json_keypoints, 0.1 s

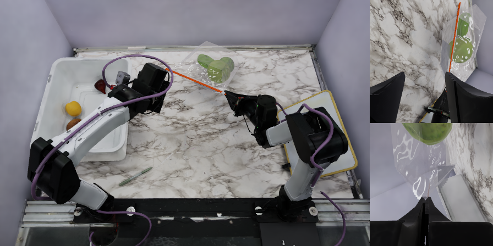R 407 -135 132, 89 40 -23, -34 23 -91, 2. L 350 108 218, 72 0 -70, 66 -34 67, 56. Camera -195 16 970, 50 2 -87, 0 -100 -2
{"right": {"points": [301.0, -182.9, 159.5, 411.0, -137.3, 141.5, 403.5, -132.2, 121.6]}, "left": {"points": [263.8, 108.1, 302.3, 374.7, 95.0, 244.1, 324.6, 121.1, 192.8]}}

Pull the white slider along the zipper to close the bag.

{"right": {"points": [292.1, -178.4, 160.7, 411.5, -170.9, 147.5, 407.5, -166.7, 128.4]}, "left": {"points": [278.8, 167.9, 305.8, 378.9, 167.8, 228.1, 318.5, 210.7, 193.3]}}
